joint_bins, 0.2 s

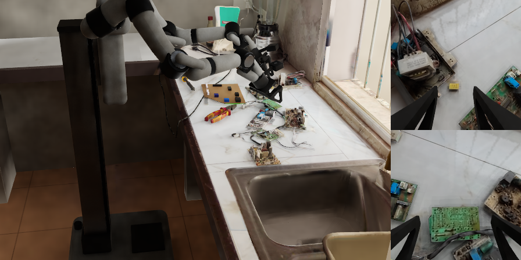R joints -32 27 -32 -87 45 49 6, 641 -119 52, 58 26 -77, 41 -91 1, 89. L joints -25 6 -14 -82 -4 54 -30, 689 88 60, 56 -37 -74, -56 -83 -1, 46. Torso joints 703. Base. Camera 80 -1849 814, 13 88 -45, 99 -15 0

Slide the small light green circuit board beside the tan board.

128 128 128 128 128 128 128 255 128 128 128 128 128 128 128 130 128 128 128 128
